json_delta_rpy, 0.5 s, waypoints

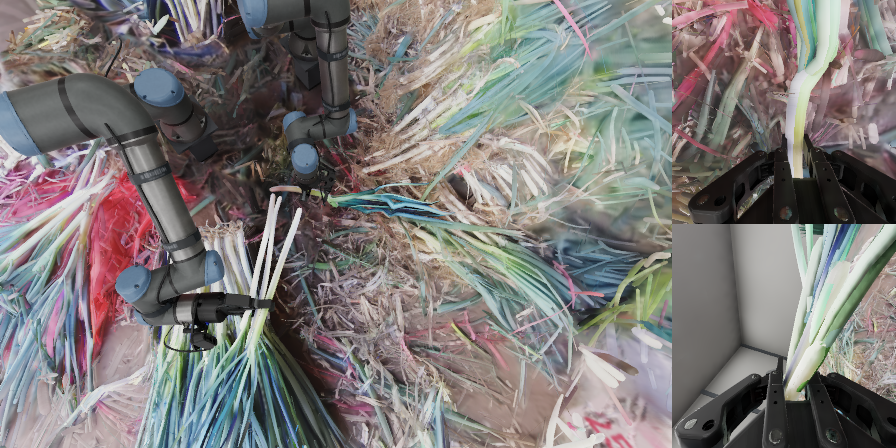R 693 -373 438, 58 80 15, 31 -4 -95, 22. L 409 -56 60, 0 0 -100, 65 -76 0, 22. Camera 779 -277 1342, -16 17 -97, 62 79 4

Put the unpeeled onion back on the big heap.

{"right": {"position": {"x": 0.1, "y": 0.0, "z": -0.1}, "rotation": {"roll": 0.0, "pitch": 0.0, "yaw": 0.1}, "grip": 0.24}, "left": {"position": {"x": -0.1, "y": 0.1, "z": -0.1}, "rotation": {"roll": 0.0, "pitch": 0.0, "yaw": -0.1}, "grip": 0.42}}
